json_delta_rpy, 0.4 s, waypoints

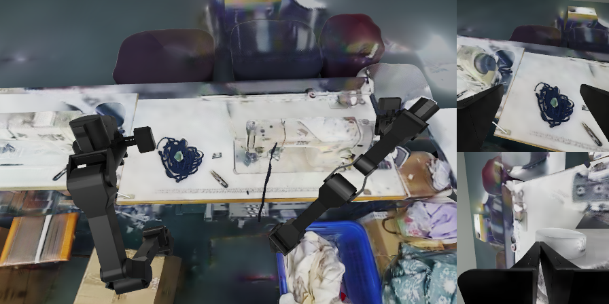R 383 -587 221, 65 -19 -74, -75 0 -66, 0. L 244 254 405, 79 15 -59, 19 -98 0, 86. Camera -118 -40 973, 47 1 -88, -2 -100 -2

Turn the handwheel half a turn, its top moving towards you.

{"right": {"position": {"x": -1.3, "y": -0.6, "z": -7.1}, "rotation": {"roll": 0.0, "pitch": 0.0, "yaw": -0.4}}, "left": {"position": {"x": 0.2, "y": -0.1, "z": -0.1}, "rotation": {"roll": -0.1, "pitch": 0.0, "yaw": 0.0}}}
